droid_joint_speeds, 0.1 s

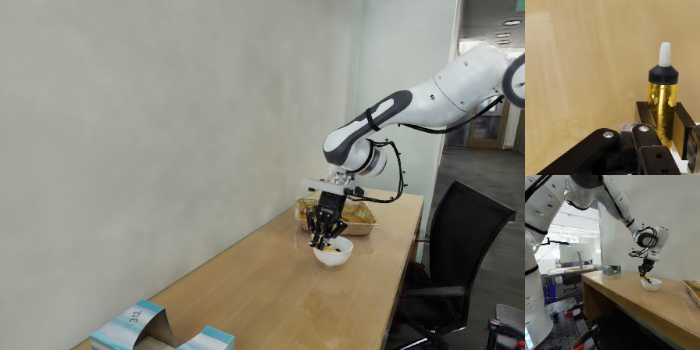R joints -2 30 -9 -103 39 126 64, 653 -22 91, 8 45 -89, 98 -18 0, 19. Camera 314 767 499, 55 -80 -23, -82 -57 1

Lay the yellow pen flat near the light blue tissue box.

[0.02, -0.01, -0.01, -0.01, -0.04, 0.02, 0.04, 1.00]
